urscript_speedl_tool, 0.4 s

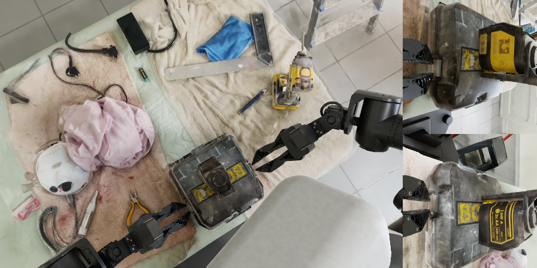R 154 1022 109, -67 63 -39, -51 -1 86, 12. L -44 1023 -14, 67 63 40, 51 1 -86, 13. Camera 1076, 0 98 19, 100 0 0

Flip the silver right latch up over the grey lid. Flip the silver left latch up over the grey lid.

speedl(in_tool([0.002, 0.000, -0.058, 0.00, 0.00, 0.00]), a=5) # right
rq_move(218) # right
speedl(in_tool([0.003, -0.001, -0.058, 0.00, 0.01, 0.00]), a=5) # left
rq_move(217) # left
